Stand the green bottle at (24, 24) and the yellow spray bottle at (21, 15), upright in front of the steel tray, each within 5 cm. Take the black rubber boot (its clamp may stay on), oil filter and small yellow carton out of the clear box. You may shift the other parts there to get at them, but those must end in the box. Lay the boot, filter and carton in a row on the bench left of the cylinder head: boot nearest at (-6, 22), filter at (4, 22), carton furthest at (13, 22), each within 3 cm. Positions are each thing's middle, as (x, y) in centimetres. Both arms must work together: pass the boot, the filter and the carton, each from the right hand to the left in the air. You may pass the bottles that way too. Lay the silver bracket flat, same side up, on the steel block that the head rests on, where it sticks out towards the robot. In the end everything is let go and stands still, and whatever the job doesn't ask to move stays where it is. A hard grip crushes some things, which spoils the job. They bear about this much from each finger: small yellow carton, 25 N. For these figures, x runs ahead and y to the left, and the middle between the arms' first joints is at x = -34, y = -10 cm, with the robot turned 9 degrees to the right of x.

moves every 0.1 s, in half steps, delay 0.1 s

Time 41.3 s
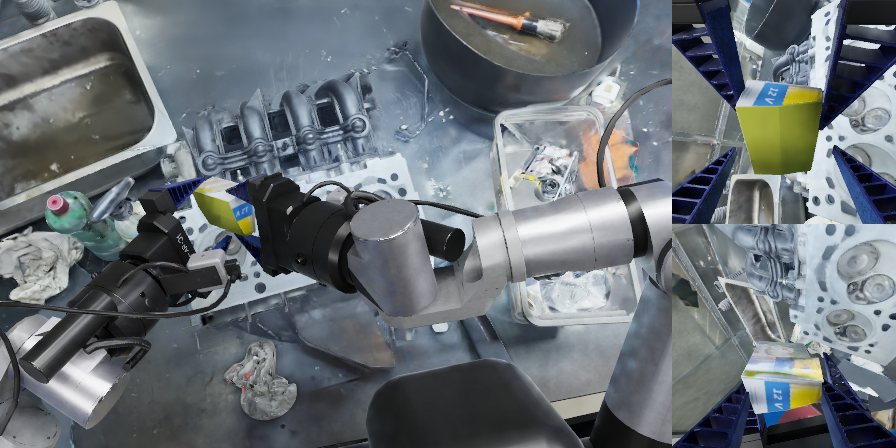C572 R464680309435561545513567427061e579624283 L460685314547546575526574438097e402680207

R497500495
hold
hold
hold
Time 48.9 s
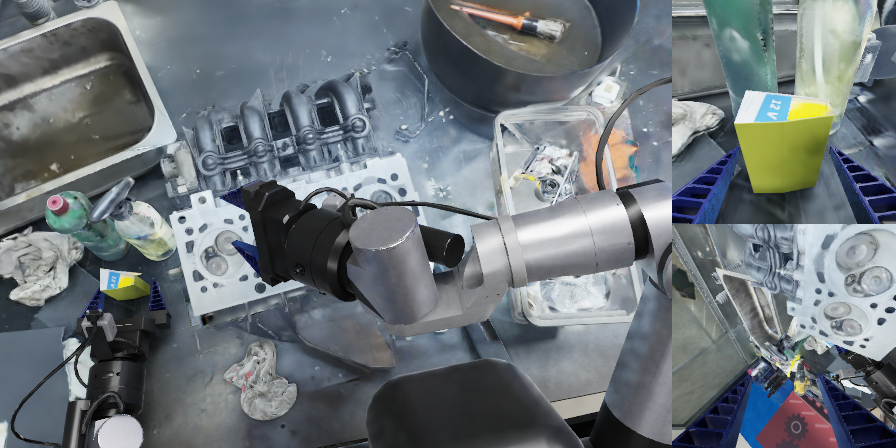C572 R464679308435561545514567427067e579623282 L406752303491522597600499509091e439721176

L499474504503502503500e492494497
L501406515510510514500e473480493
L514330526516518527500e450460492
L544288527520524534500e438446490
L578292520520528536500e439440492
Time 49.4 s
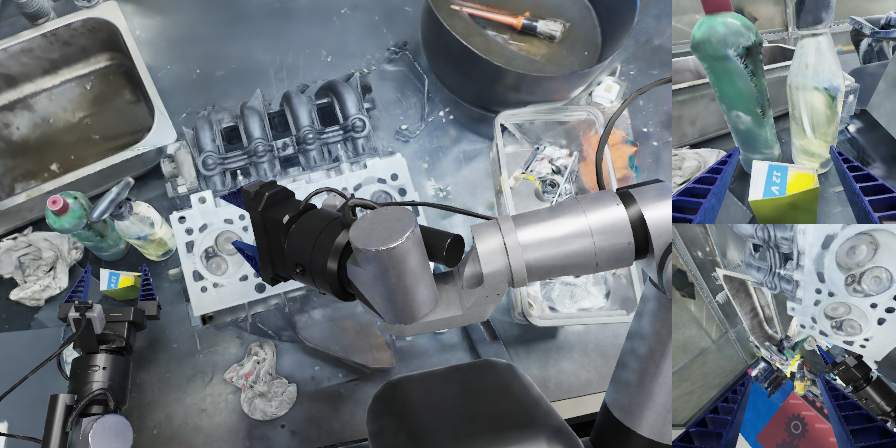C572 R464679308435561545514567427067e579623282 L408729307498514599599511501091e433716175

L590334509514526532500e449446495
L570398500508518522500e469464498
L530460498503508509500e488484498
L505494497
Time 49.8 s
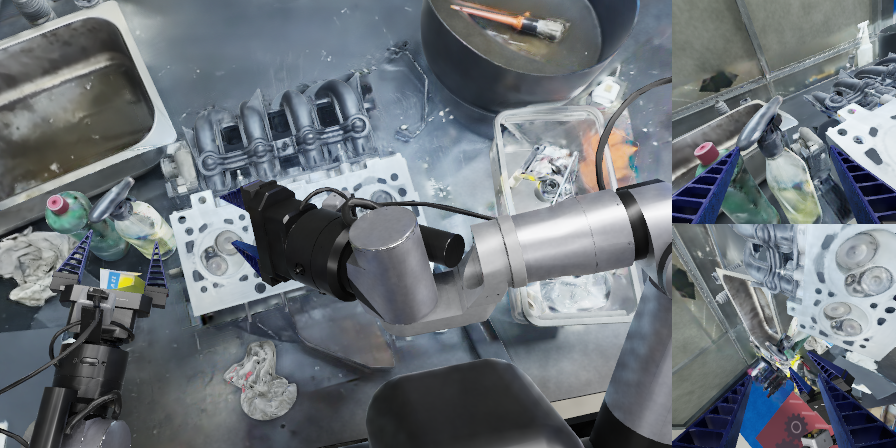C572 R464679308435561545514567427067e579623282 L422700309511505599595529488091e424707174

L501500498
hold
hold
R509502510498504499500e504500499
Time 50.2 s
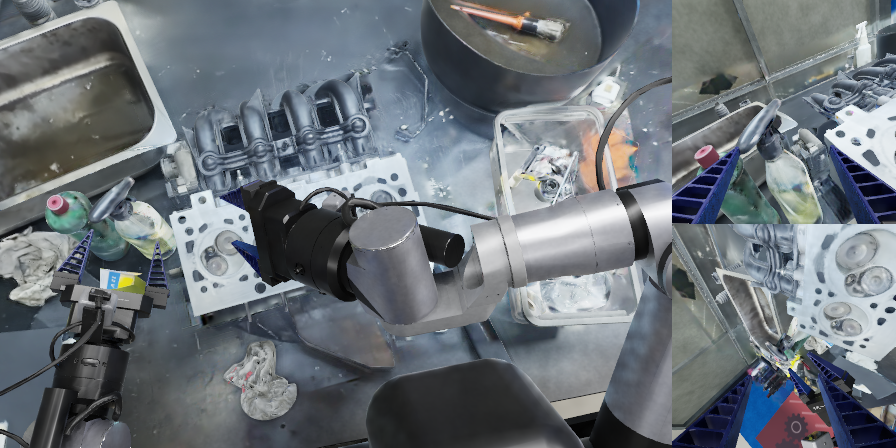C572 R464679308435561545514567427067e579623282 L423700309511505599595530488091e424707174

R537512540492518497500e514496496
R578526581484540497500e525494494
R621538612477558494500e537492489
R662546626470572494500e549490485
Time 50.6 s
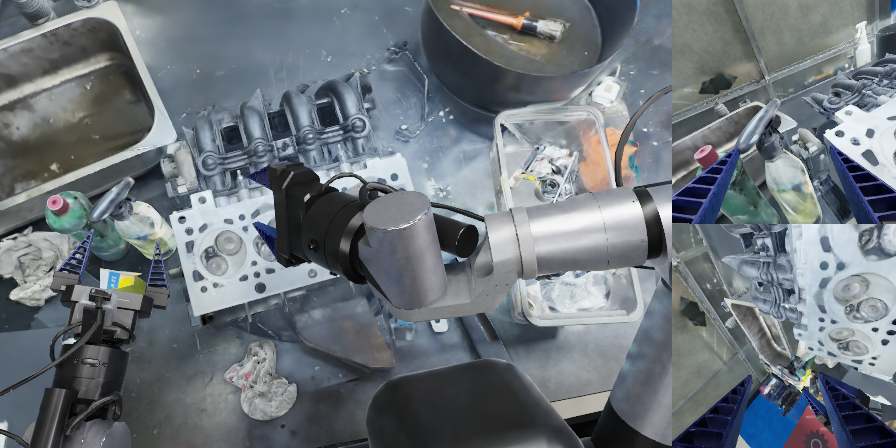C572 R479684322449568552496559419067e585622281 L423700309511505599595530488091e424707174

R700548626465588499500e559490482
R733554610461598504500e566494478
R752556580458604507500e572498474
R760560543454610510500e575502472
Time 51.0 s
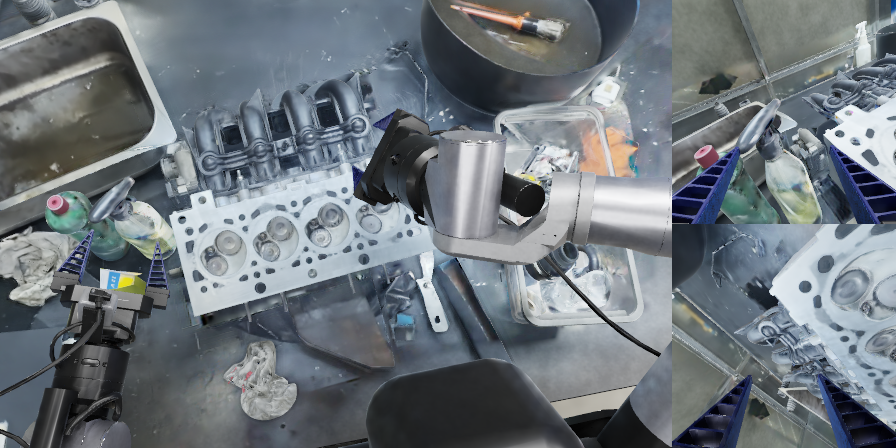C572 R525695344485584553439534429067e597621276 L423700309511505599595530488091e424707174

R752562504455612514500e576506469
R729566465454608516500e575512466
R699566436453602520500e570518467
R661562417455594521500e566520467
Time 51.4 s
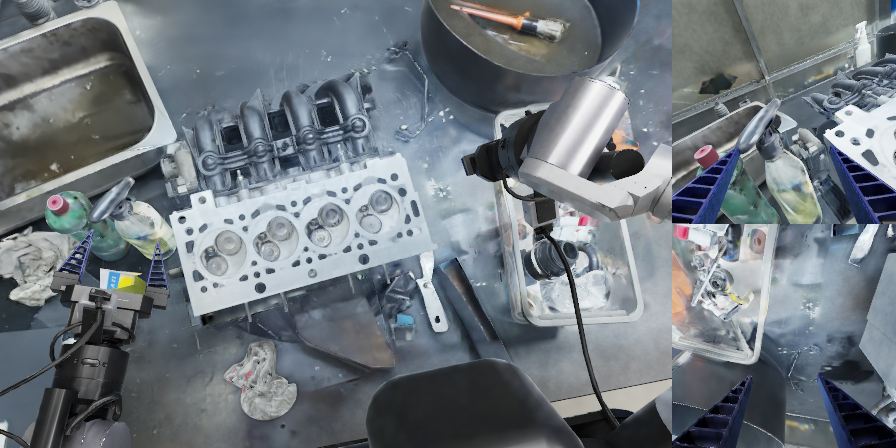C572 R568707340505596527402510481067e611622271 L423700309511505599595530488091e424707174

R626556407456586519500e556524470
R591546410460574518500e549524474
R561536424467558516500e539522477
R539526441475542513500e529516482
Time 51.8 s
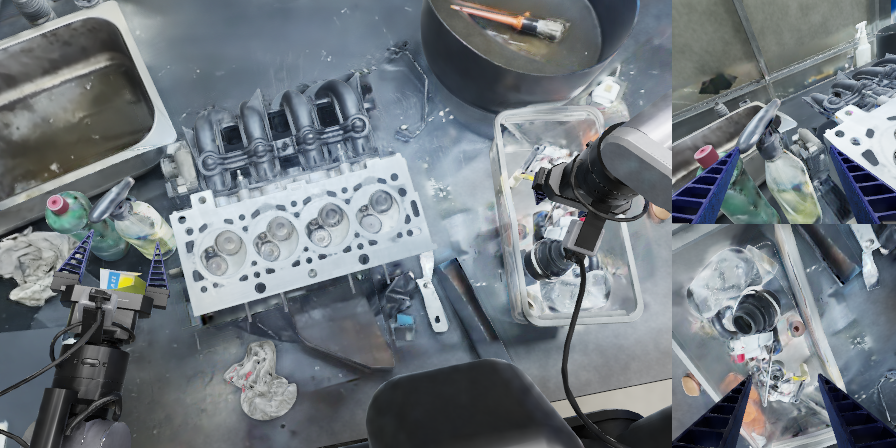C572 R592718321497600495407499537067e622627265 L423700309511505599595530488091e424707174

R520514465485524506500e516510491
R509506486495510503500e506504496
R501502496
hold
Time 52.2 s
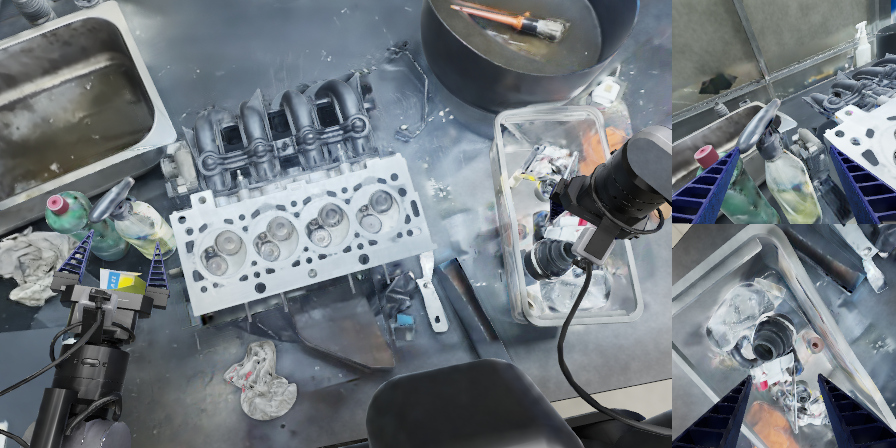C572 R596720315492599487414500551067e625629263 L423700309511505599595530488091e424707174

hold
hold
R506526496499502508500e514516496
R519582487500508525500e548550482
R535624470501516536500e569576464
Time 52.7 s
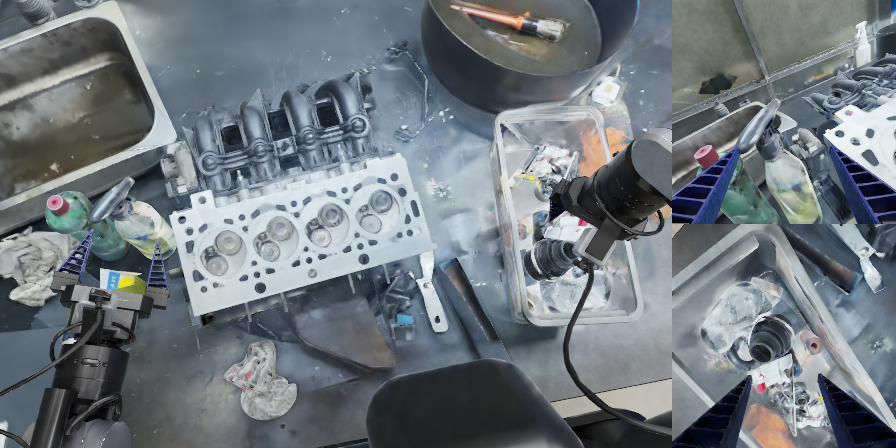C572 R596727315483598489415491552067e629632261 L423700309511505599595530488091e424707174

R537604466501516528500e556564464
R517548480498508512500e523528480
R501510496
hold
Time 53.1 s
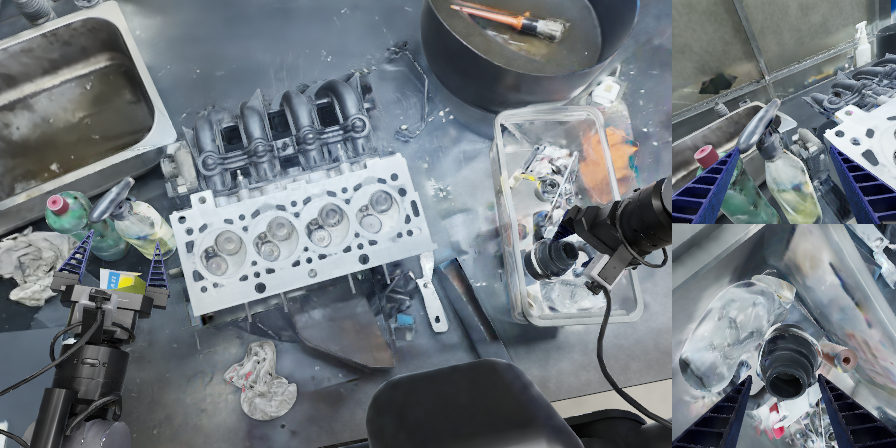C572 R601740310470595490421481558067e636641257 L423700309511505599595530488091e424707174

hold
hold
R501502498500500500462 L498500499500500500511
R501502498500500500462 L499500497500500500511
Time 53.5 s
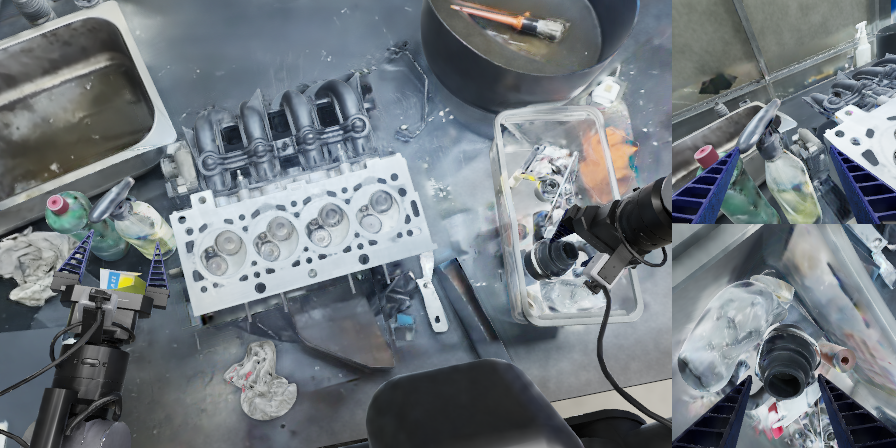C572 R601740310470595490421481558053e636641257 L423700309511506599595530487095e424707174

R501502498500500500476 L498500499500500500507
R500502500500502500486
R500502500500500500486
R500502500500500500486
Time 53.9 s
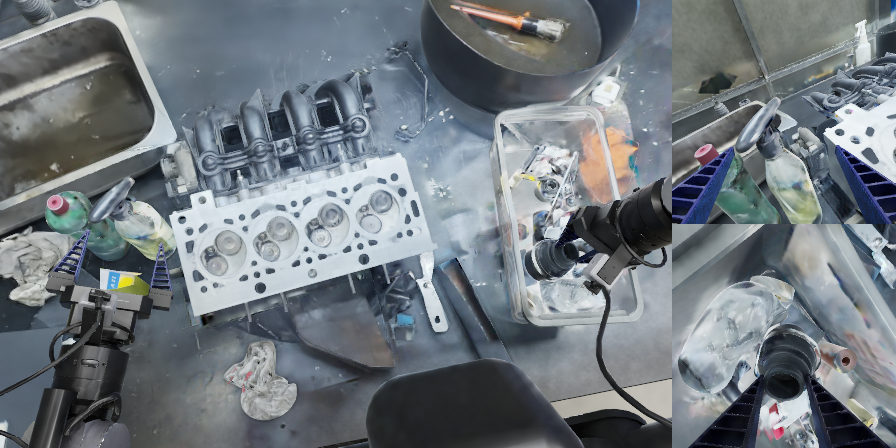C572 R601740310470595490421481558043e636641257 L423700309511506599595530487101e424706174

hold
R496496499e497496501
R485484495494506500490e485480512
R475464494486512497490e467458523
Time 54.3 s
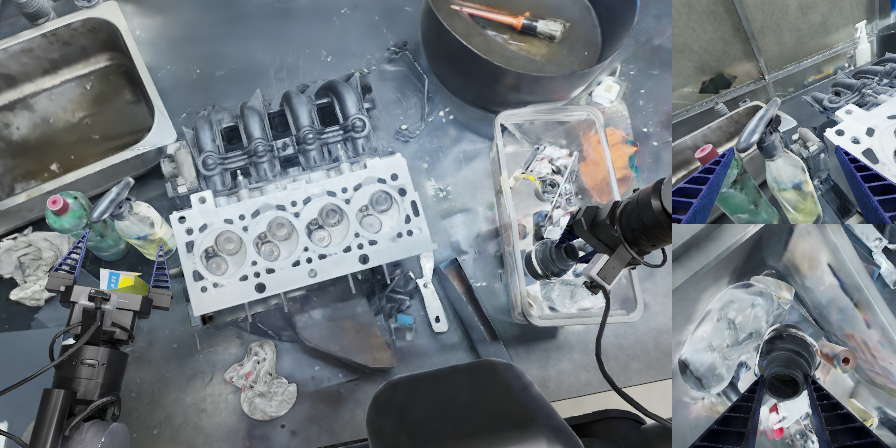C572 R600740310470595489422482560043e635640258 L423700309511506599595530488101e424706174

R477444499483518494490e452440524
R486428504486526491490e442426514
R496418511492532491490e440422497
R503414516498532493490e442426483
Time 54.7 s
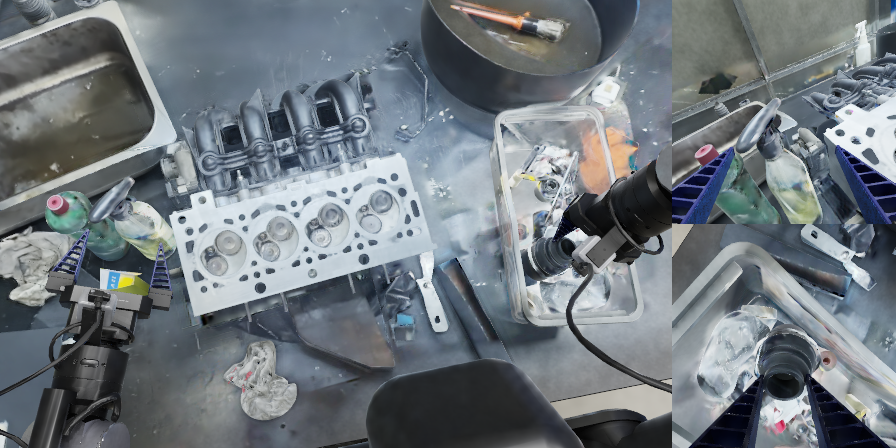C572 R595728309471594484432491573043e626628261 L423700309511506599595530487101e424706174

R509424516500530494490e455442478
R509448511502520494490e472464482
R504478506503508499490e489486490
R500494500
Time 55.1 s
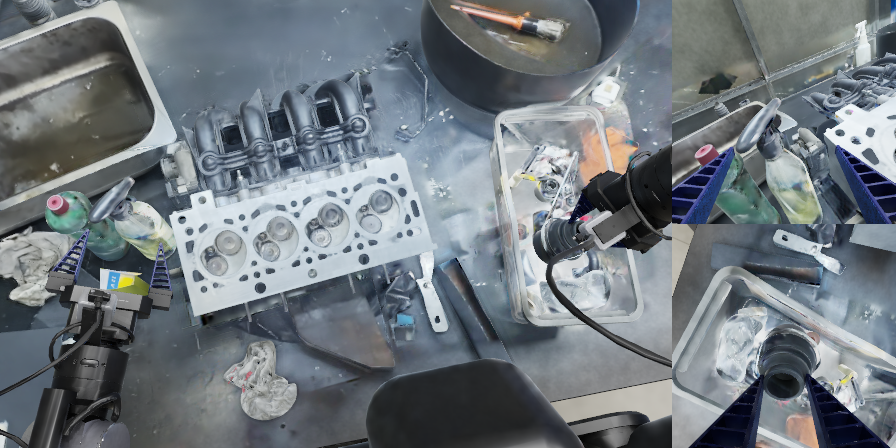C572 R596715312472595489446493584042e618618258 L423700309511506599595530487101e424706174

hold
hold
hold
R496496507503494497490e493496502
R488490523513482494490e487492502
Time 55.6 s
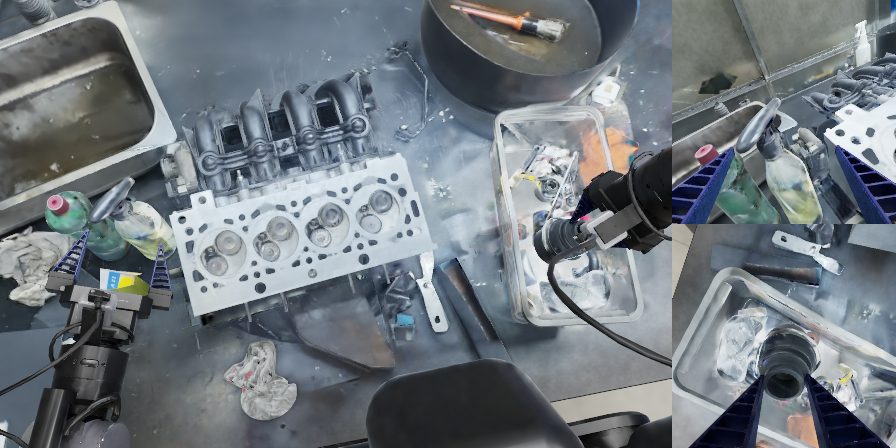C572 R596715312472595490446493584042e617617257 L423700309511506599595530487101e424706174

R471480547525464489490e480488504
R452468568534448486490e471482505
R427454585544432483490e460478508
R402444592549420479490e454476506
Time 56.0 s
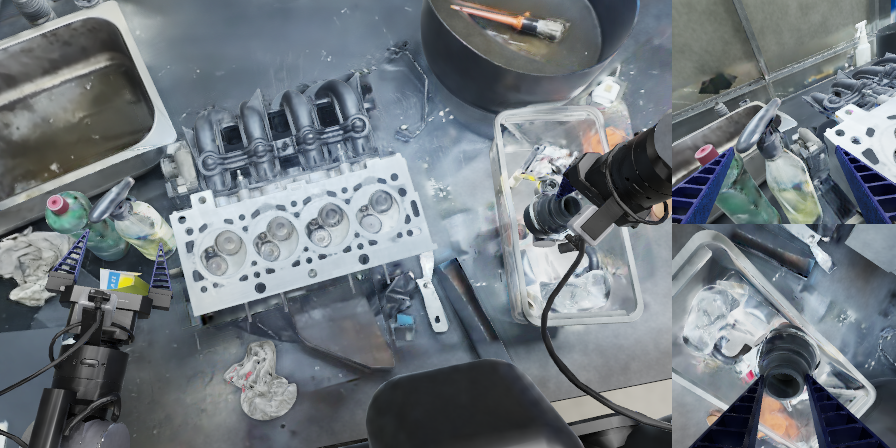C572 R589710324482598503422484561042e612614258 L423700309511506599595530487101e424706174

R369432589554410476490e447476506
R335422577557400475490e442476504
R306418557560394474490e438476502
R279418529560390474490e436480502
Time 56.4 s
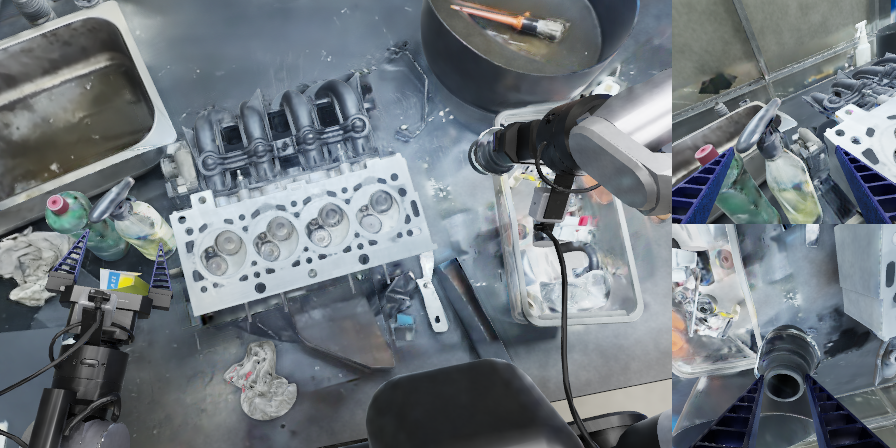C572 R561695342487594533401490490042e601609259 L423700309511506599595530487101e424706174

R265424491557390475490e437482500
R260432455556392479490e439486499
R271444423551398481490e444490498
R291456398545406486490e448492497
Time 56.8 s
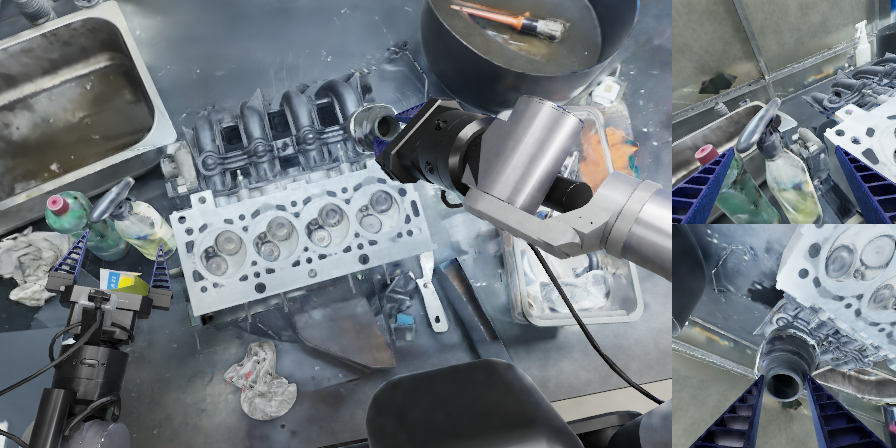C572 R512679339467578553440526425042e588605259 L423700309511506599595530487101e424706174

R322466388539416490490e455494495
R361478392532432492490e465496497
R403486413523452495490e473498497
R443492443513472498490e486498497
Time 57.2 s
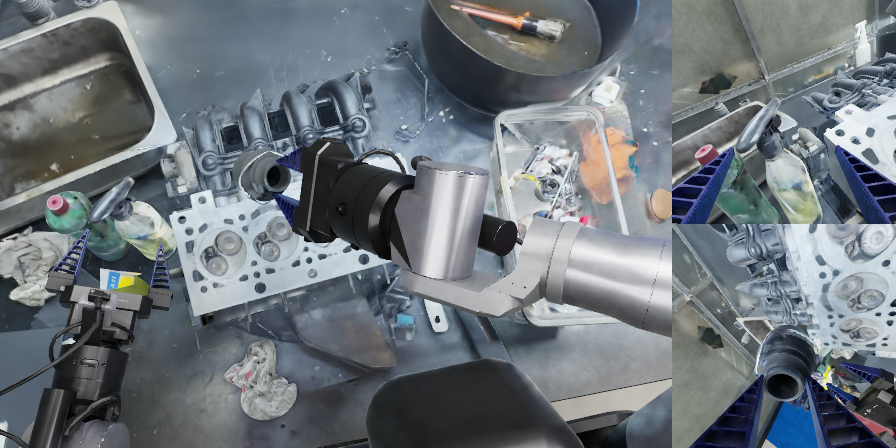C572 R476673316442567547492552415042e580604258 L423700309511506599595530487101e424706174

R480496478506488500490e496500499
R495500496
hold
hold
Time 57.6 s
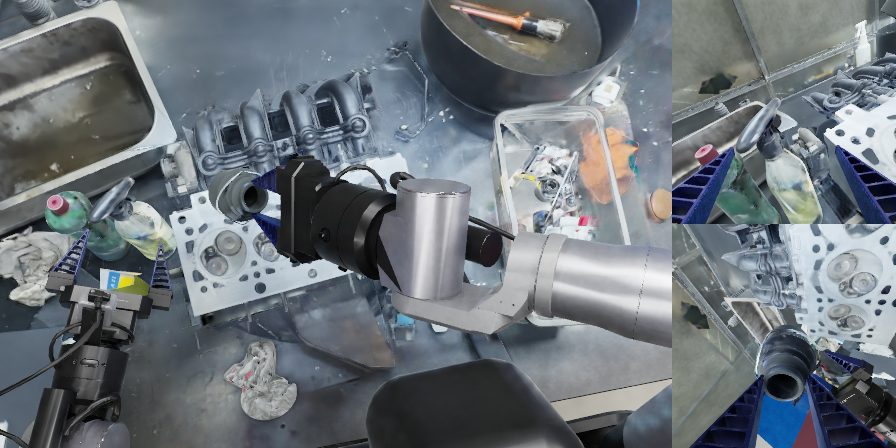C572 R474672313440566545497555416042e578604258 L423700309511506599595530487101e423706174

hold
L518494508499506502500e490496509
L564476530501518509500e469488536
L618458550502532520500e445476568
L653444553502540530500e433460593
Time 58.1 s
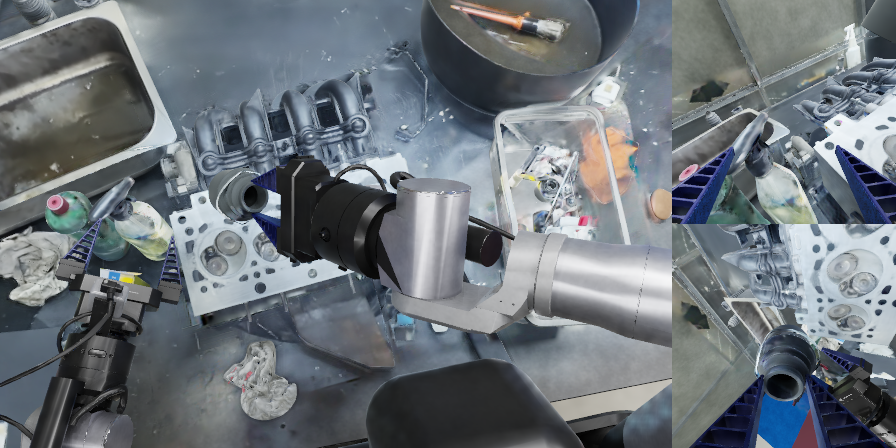C572 R474672313440566545497555416042e578604258 L431696313519506598592535480101e419704179

L659440543504540537500e432442602
L645444526505536542500e442426599
L616454513505526542500e456422582
L580466506508518534500e471430560
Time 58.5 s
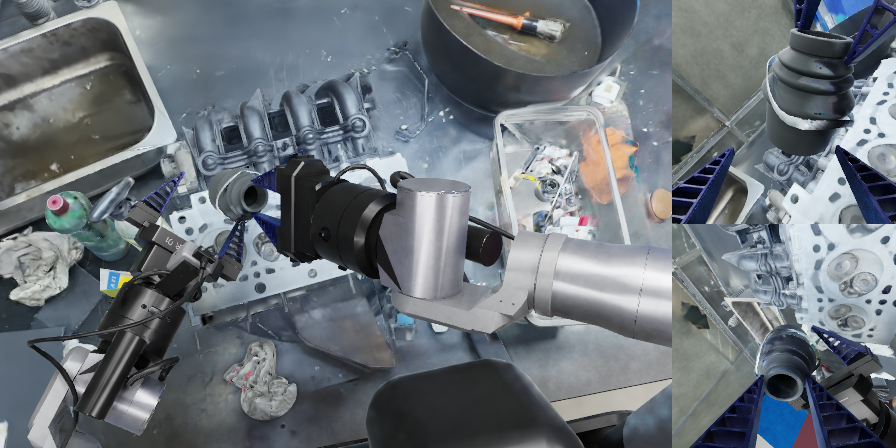C572 R474672313440566545497555416042e578604258 L461685321541512590571558460101e407692198

L546480501506510521500e485456533
L517494499501504509500e496482513
hold
hold
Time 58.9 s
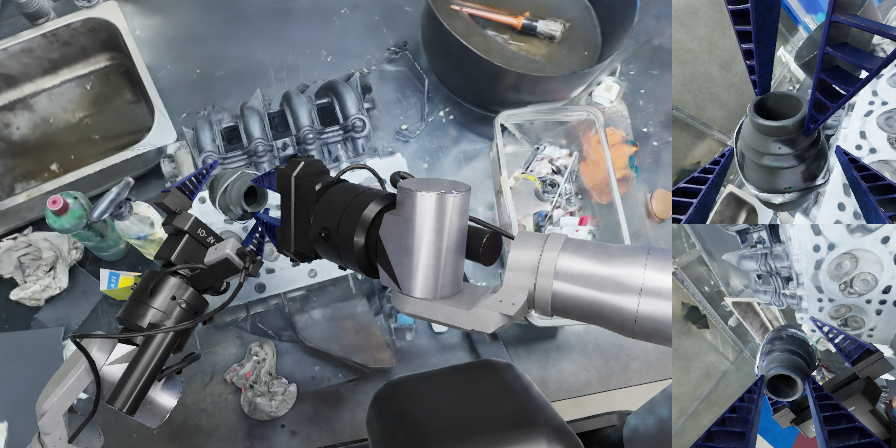C572 R474672313440566545497555416042e578604258 L469681321546515588560568457101e403684205

hold
hold
L497498503500498500460
L496496505500500500460
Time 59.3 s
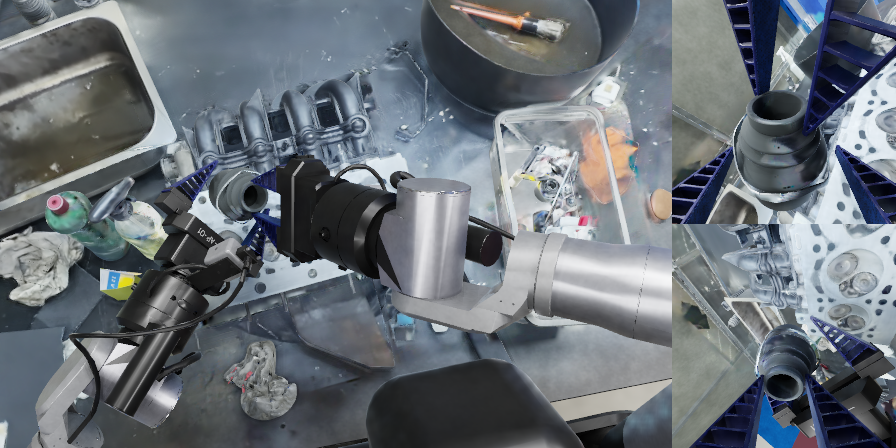C572 R474672313440566545497555416042e578604258 L469681321545515588560568457095e403684205

L499496504500500500460
L499498502500500500477
L500498500500500500480
L500500500500500500481
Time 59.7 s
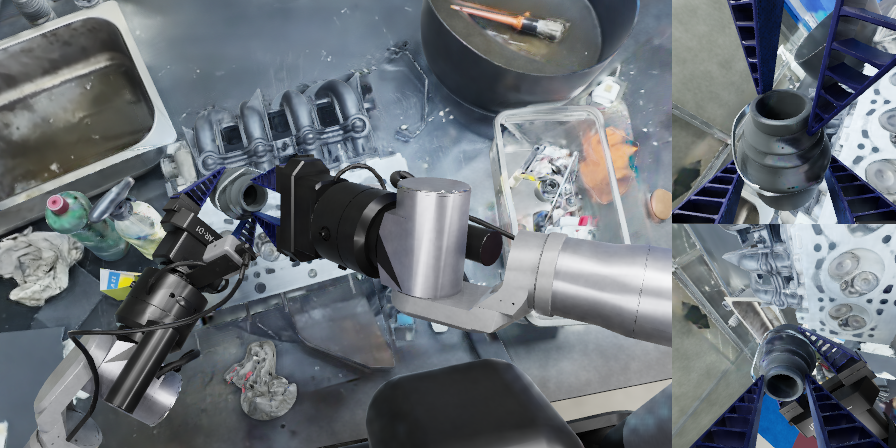C572 R474672313440566545497555416042e578604258 L469681322545516588560568457067e403683205

L500500500500500500481
R501498496500500500540
R503498497500500500540
R503498499500500500540
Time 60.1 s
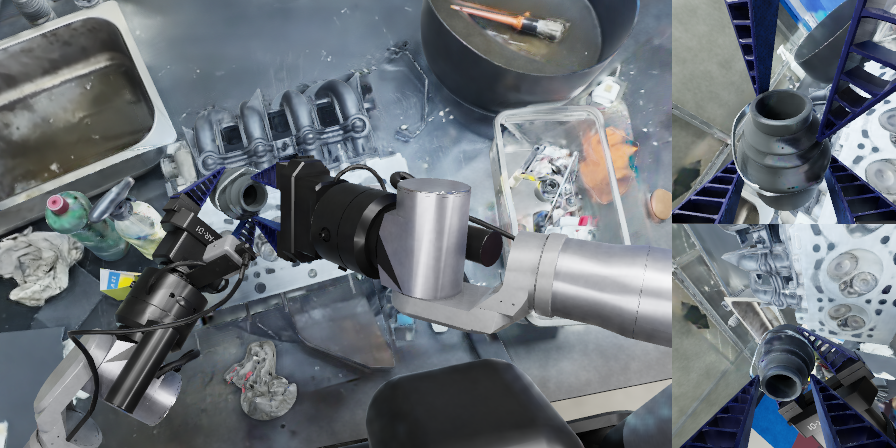C572 R474672313440566545497555416072e578604258 L469681322545516588560568457067e403683205

R502498501500502500531
R500498500500502500518
R500498500500500500507e504502506
Re506504508
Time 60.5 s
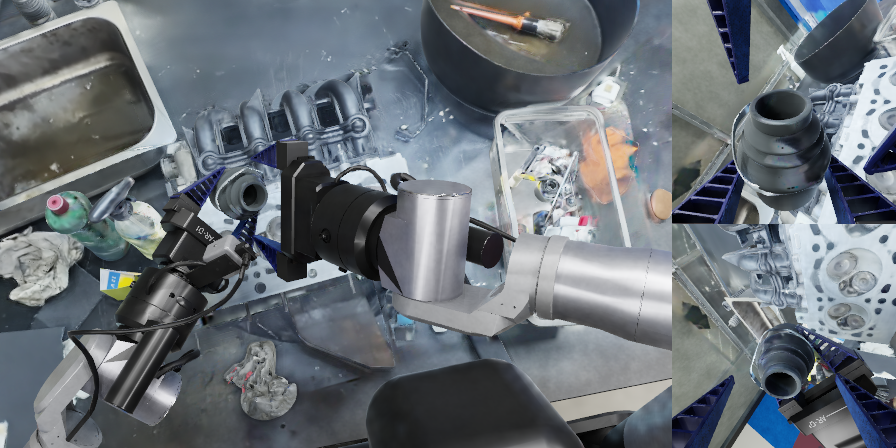C572 R474672313440566546497555416102e578604258 L469681322545516588560568457067e403683205

hold
hold
hold
hold
hold
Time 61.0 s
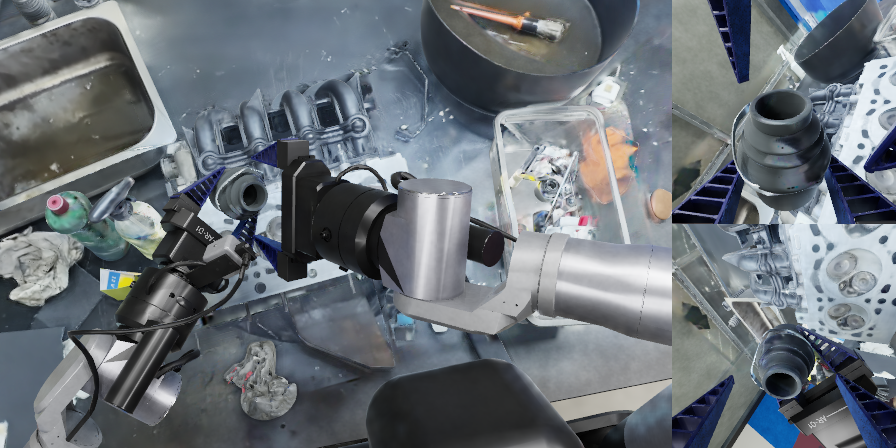C572 R474672313440566545497555416102e579604258 L469681322545516588560568457067e403683205

hold
L497500501501500496490e501506496
L487504502502496488490e504518487
L468510502504490476490e510534470
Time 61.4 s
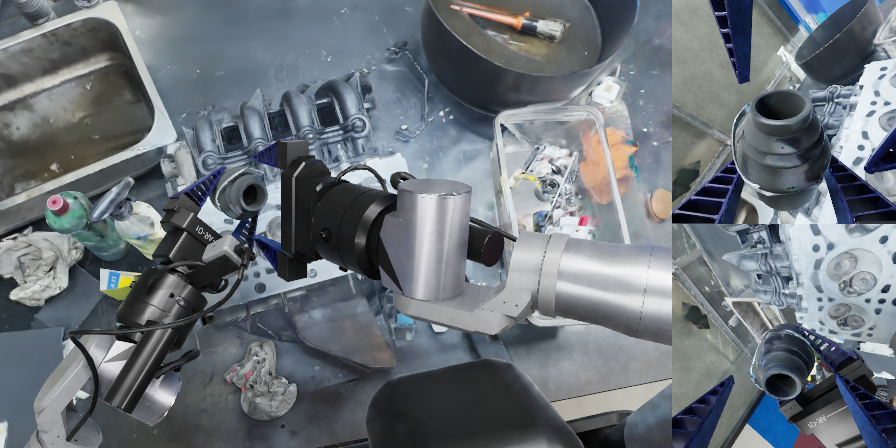C572 R474672313440566545497555416102e579604259 L468681322545514588563566458067e404685203

L452516499504488468490e518546453
L435528493504484461490e525552439
L417536483506480458490e534552423
L408548465505478460490e545546410
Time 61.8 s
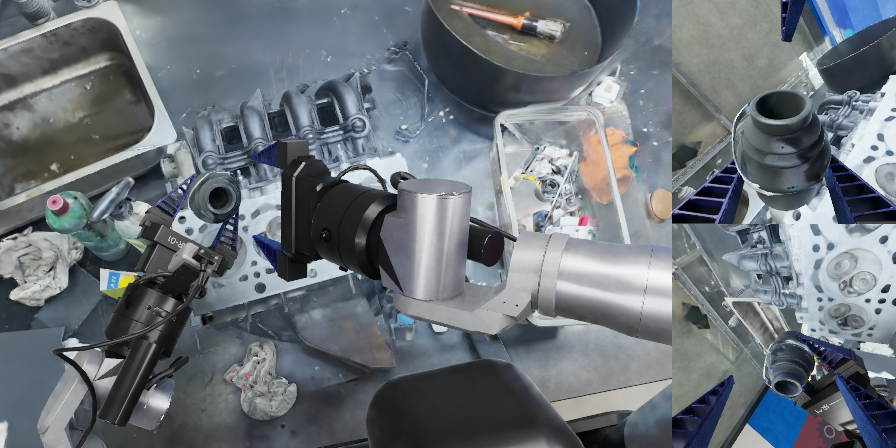C572 R474672313440566545497555416102e579604259 L457684321538500592580550467067e408693194

L401556448506476464490e555538400
L407562433504478470490e562526396
L415566421500480475490e567510400
L426564414499480478490e570498405
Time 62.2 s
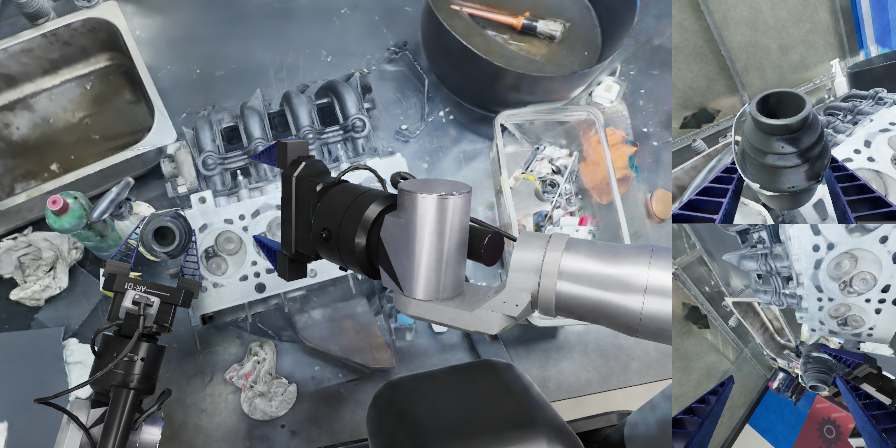C572 R474672313440566545497555416102e579604259 L439695310522489597594529482067e419700175

L440560415496484486490e570492418
L456550424495488490490e560486434
L472538440496492494490e546486452
L486524461497496495490e529490472
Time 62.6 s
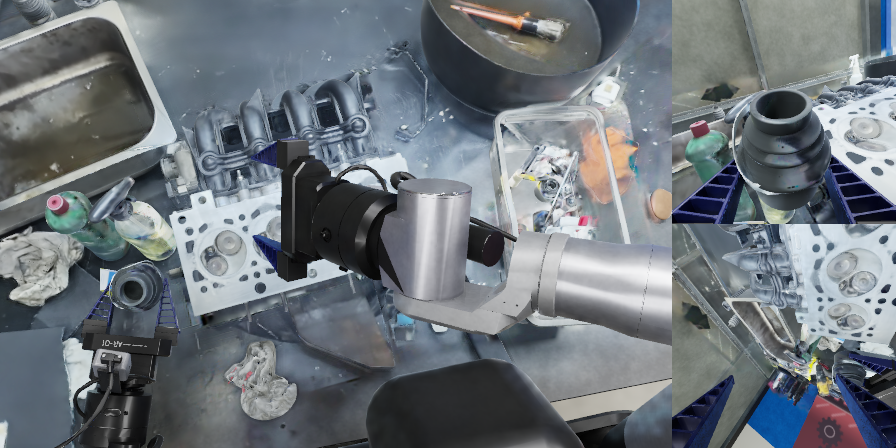C572 R474672313440566545497555416102e579604259 L428706294511489599598519491067e431699159

L493510483e513496487
L497502495
hold
hold
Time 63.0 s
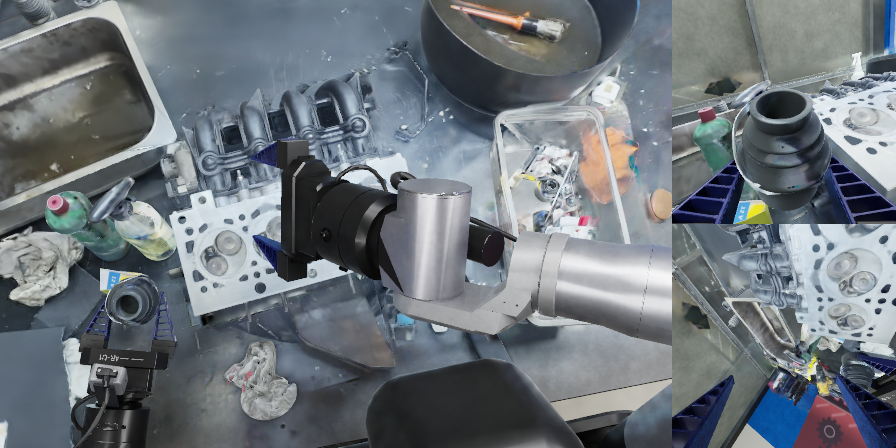C572 R474672313440566545497555416102e579604259 L426708290510490599598518492067e434698156

hold
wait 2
L494518492496498499490e506500496
L480568466489496496490e520496485
L470630431475496492490e534492474
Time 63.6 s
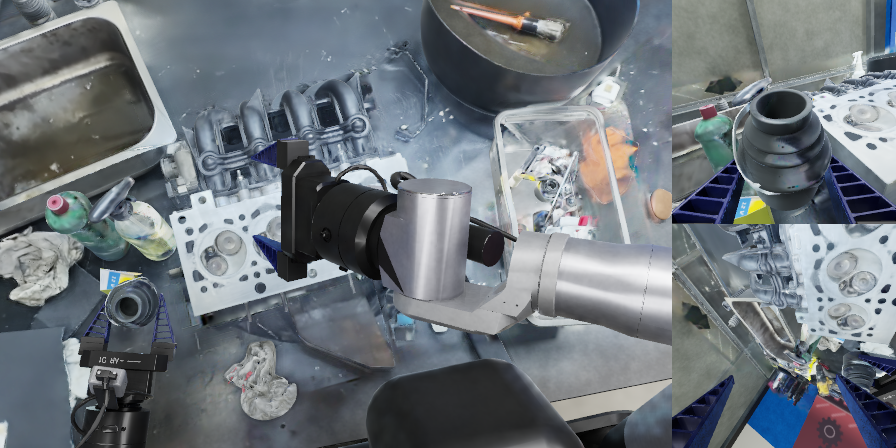C572 R474672313440566545497555416102e579604259 L425711289509491599598517493067e436698155

L476676395465498486490e547488467
L496686374460500482490e549486468
L512666375460500480490e543486472
L515606410473500485490e527490484
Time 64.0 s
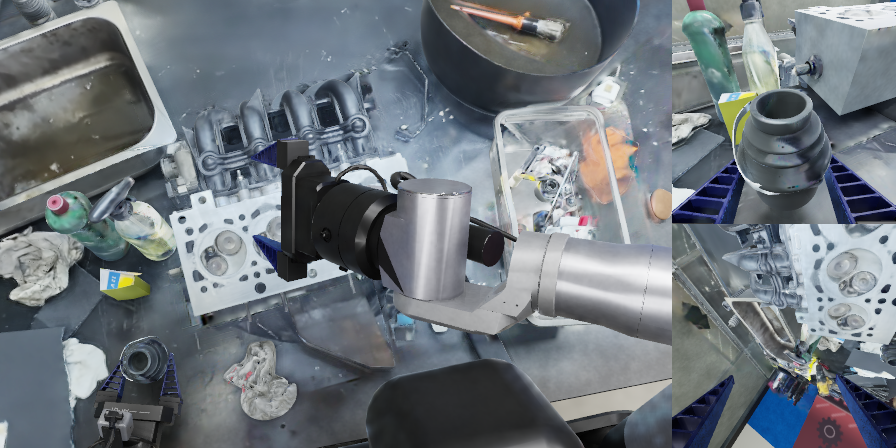C572 R474672313440566545497555416102e579604259 L423744267509515598599505490067e444696150

L509544461490500492490e511496493
L503508492
hold
hold
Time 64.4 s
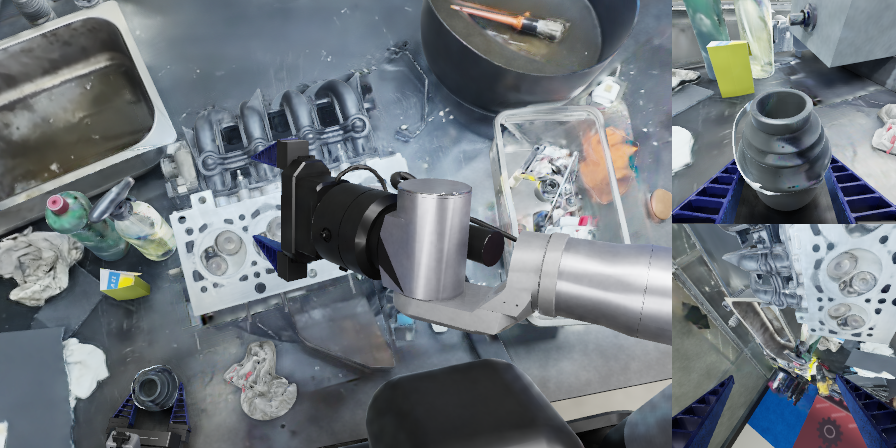C572 R474672313440566545497555416102e579604259 L424754259510522597599499490067e447695148

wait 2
L501502503
L501506503
L502506501
L502504501500500500536
L500504500500500500536
L500504500500500500527
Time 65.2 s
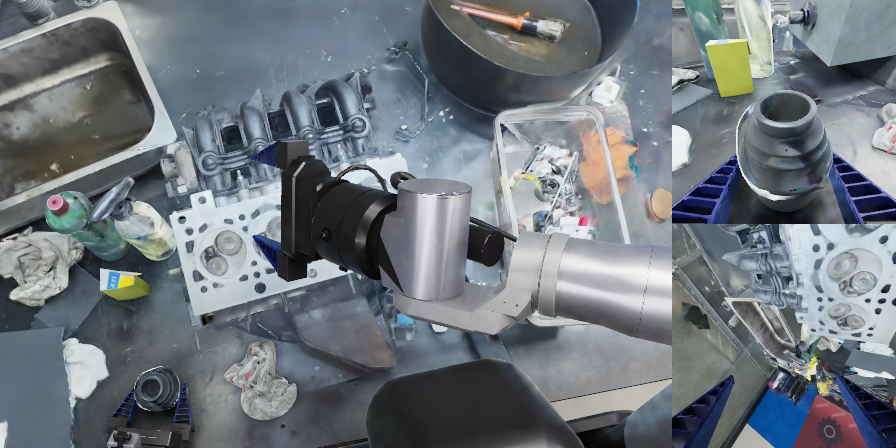C572 R474672313440566545497555416102e579604259 L425754259510522597599499490085e447695148

L500504500500500500508
hold
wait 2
L499484502501502496500e492490497
L499436510504504487500e479466495
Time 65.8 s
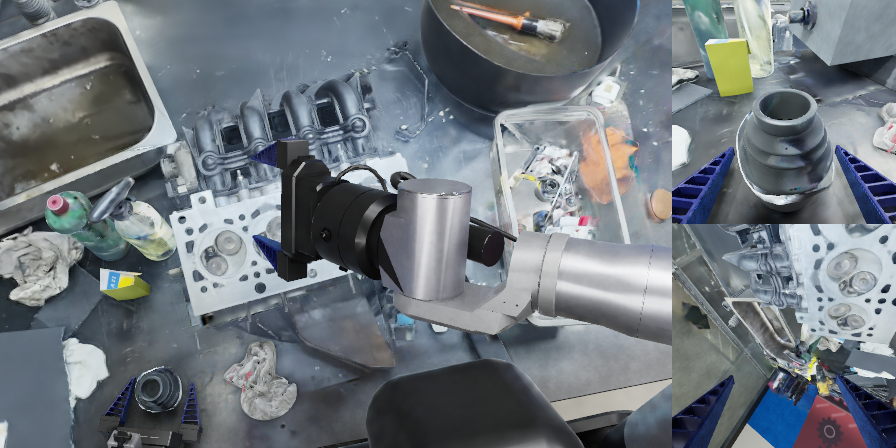C572 R474672313440566545497555416102e579604259 L425754260511521597599498489102e446694148

L506376521511508472500e462436494
L533334532514518458500e448414497
L571318539510528446500e441402507
L610316537504538438500e441398518
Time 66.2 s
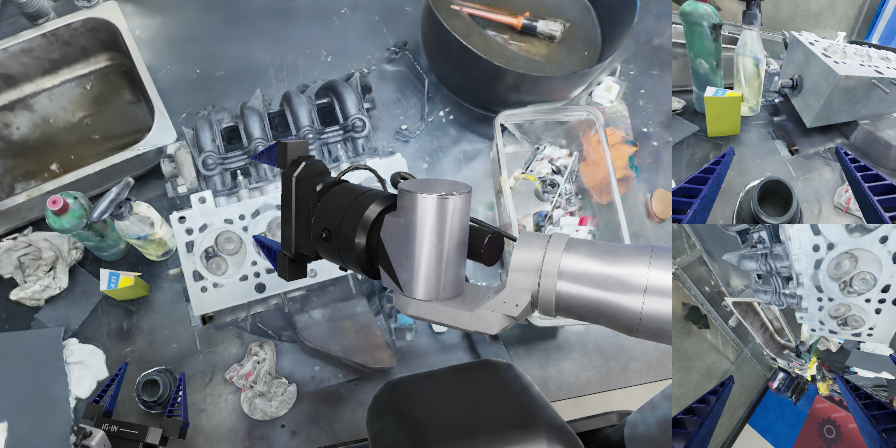C572 R474672313440566545497555416102e579604259 L429728265523510597594474480102e438682148

L635336526499544434500e444404530
L637364512491542438500e450416536
L618400501487536449500e464436532
L577442496491524470500e478462522
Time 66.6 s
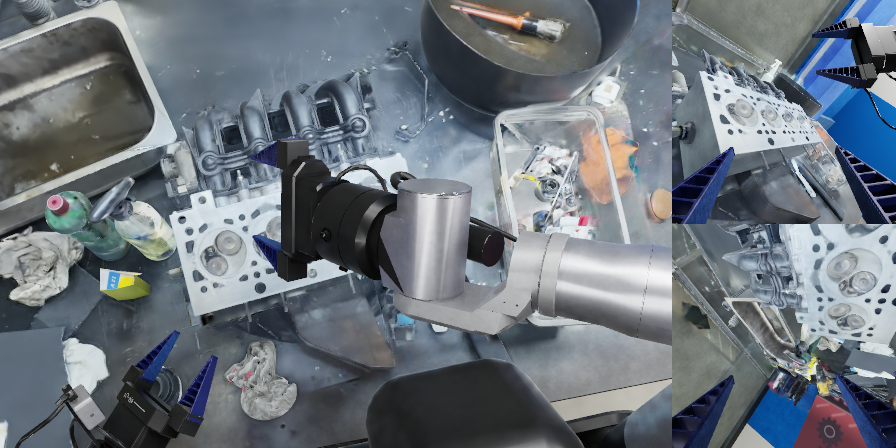C572 R474672313440566545497555416102e579604259 L454696270550495586563434459102e428664153

L530478498496510488500e490486509
L507496498
hold
hold
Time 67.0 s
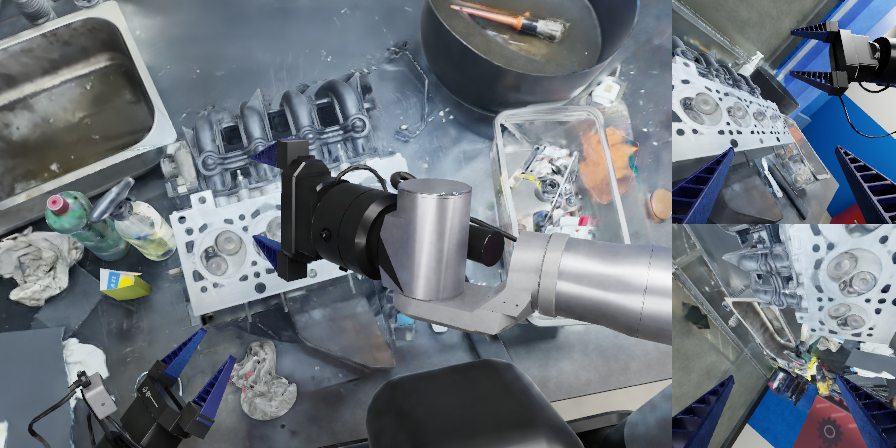C572 R474672313440566545497555416102e579604259 L461691269556492583554427457102e426660155

hold
R511506510499502497500e506502506
R545518536499506489500e521510518
R591538568500512481500e540518532
R636562590496518473500e557530542
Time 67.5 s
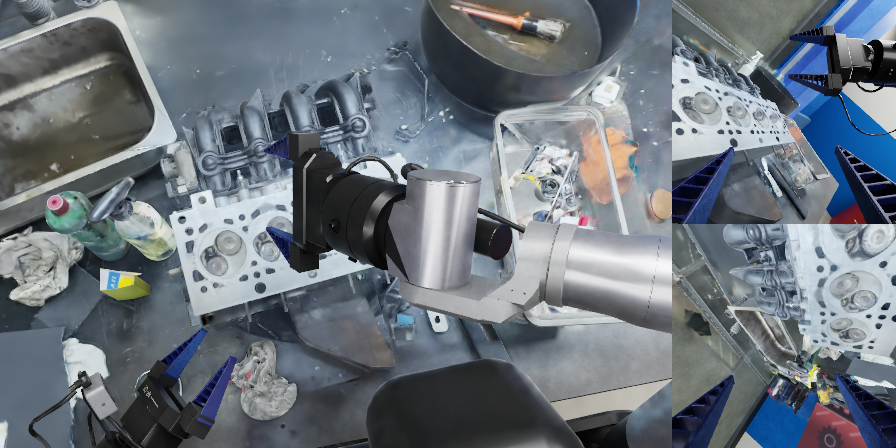C572 R481674318445569547497555417102e583606261 L461691269556492583554427457102e426660155

R679590596491522465500e571540547
R712610584484522459500e580550544
R735622560477520454500e587558537
R746628528470518452500e586562527
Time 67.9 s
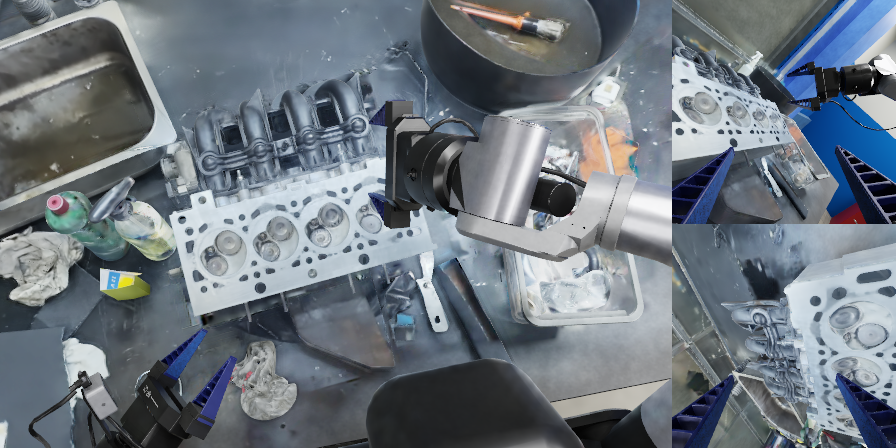C572 R526696337477586546501548412102e600616270 L461691269556492583554427457102e426660155

R741624492465514454500e582560515
R719608464462510462500e575556504
R684588448466508470500e565548496
R638564447472506478500e547536492
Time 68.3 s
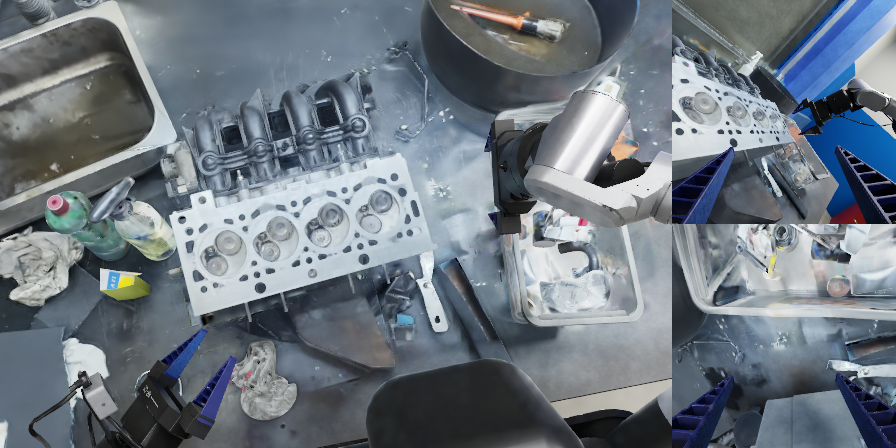C572 R568716333505596526505526404102e613626273 L461691269556492583554427457102e426660155

R580538462481504487500e527522496
R530516487493502496500e509508499
R505504497
hold
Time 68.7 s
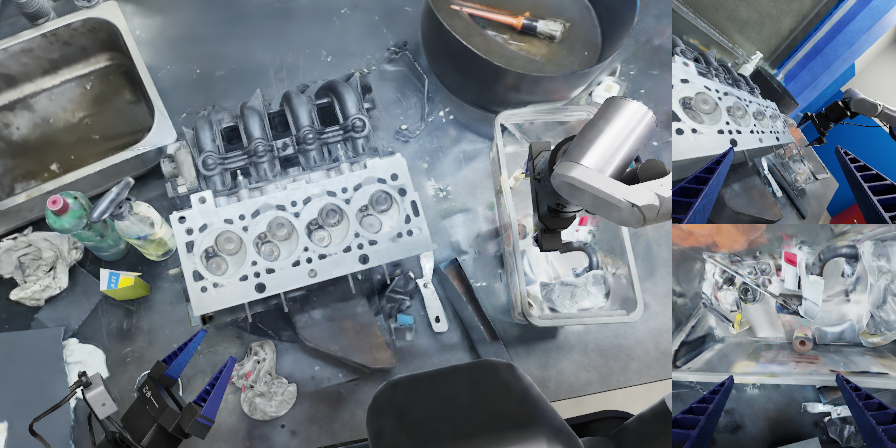C572 R583723327513598515504515401102e619631272 L461691269556492583554427457102e426660155

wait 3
R506520502496502499500e492502510
R522570503489510496500e477514530
R547624497481518494500e463530553
R569652489479522489500e459546560
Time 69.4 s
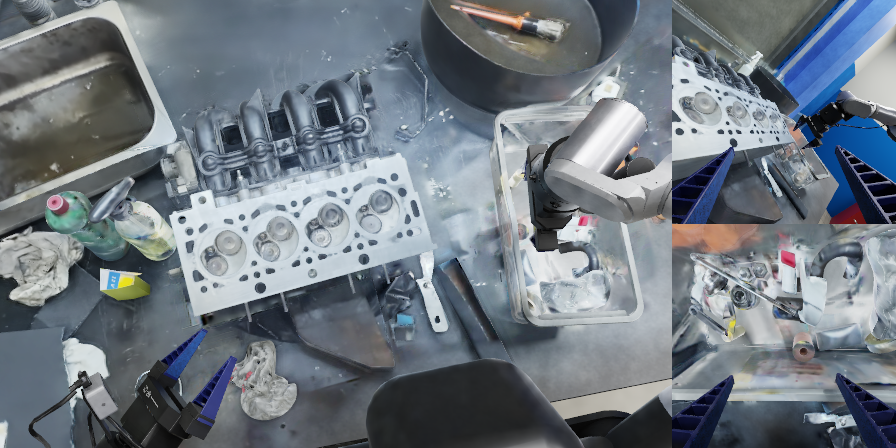C572 R587737328515598508499508400102e615634277 L461691269556492583554427457102e426660155

R575642485483520488500e463552555
R555596487489512490500e475540536
R528540492496504494500e489518513
R504508499
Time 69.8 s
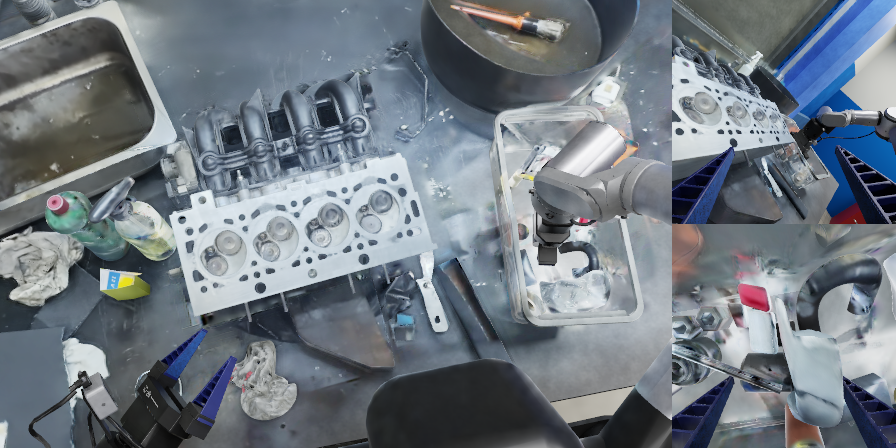C572 R597756326522597498490501400102e609641285 L461691269556492583554427457102e426660155

hold
hold
hold
hold
R499500502500502500460 L500500500500500500477
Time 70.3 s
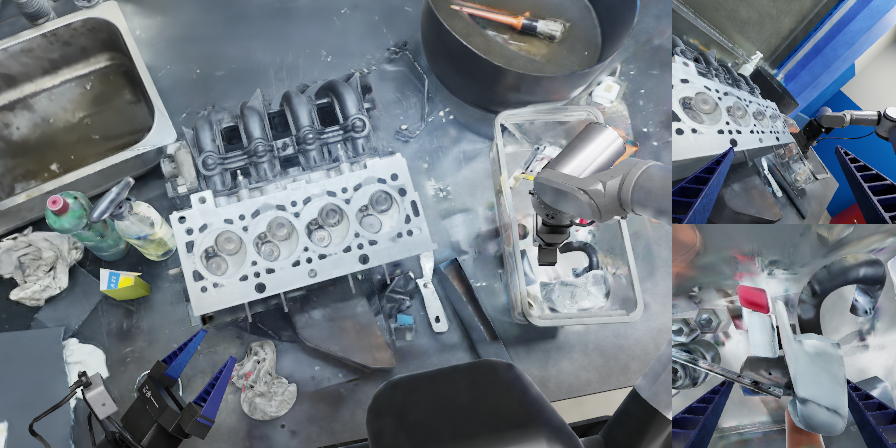C572 R597757326522597498490501400102e609641285 L461691269556492583554427457102e426660155

R501500504500500500460 L500500500500500500477
R500500506500500500461 L500500500500500500487
R500502506499500502480
R498502506499500502486 L498500499
